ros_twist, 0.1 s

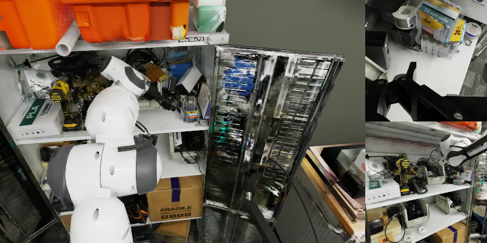R 725 -132 424, 31 -62 -72, -89 -46 1, 83. Camera -164 -149 1011, 79 -3 -61, -5 -100 0

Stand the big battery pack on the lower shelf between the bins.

twist: {linear: {x: 0.004, y: -0.027, z: -0.011}, angular: {x: 0.06, y: 0.05, z: -0.11}}
gripper: {position: 0.083}
